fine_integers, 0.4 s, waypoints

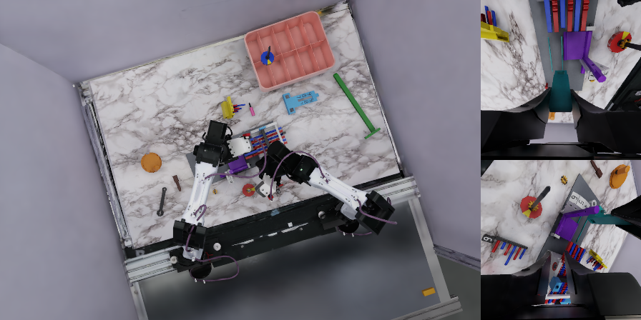R 247 -32 110, -2 70 -71, 71 51 48, 28. L 335 102 137, 0 -26 -97, -100 -6 1, 36. Camera 228 49 1462, 5 -1 -100, -29 -96 0
24744,-3185,11011,-10114,-24495,-9899,2776,33489,10241,13709,21399,-20145,2680,3575

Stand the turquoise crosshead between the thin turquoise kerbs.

24081,-3750,11621,-8974,-25909,-9218,2802,35093,7131,10669,21640,-19937,3036,0
